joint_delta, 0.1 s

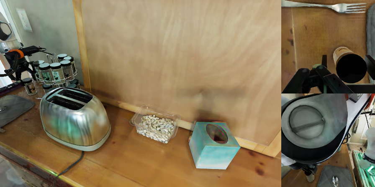R joints 23 14 15 -117 -15 122 -43, 460 307 75, 0 -21 -98, -100 -2 0, 64. Camera 87 -550 528, 75 35 -57, 45 -89 5

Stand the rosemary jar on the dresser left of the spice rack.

R502489503516508473495524
